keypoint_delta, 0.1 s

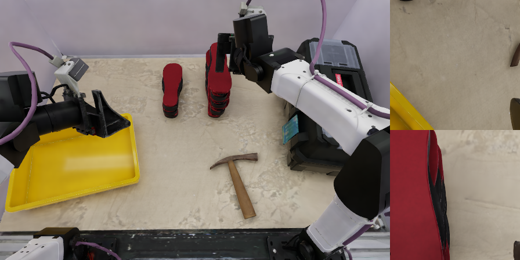R 130 473 495, 3 53 85, 100 0 -4, 90. L -205 467 294, 61 50 61, 79 -43 -44, 90. Camera 694, 0 87 49, 100 0 0

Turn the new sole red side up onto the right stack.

R504500475494494502503496503 L500500500504498498496502502
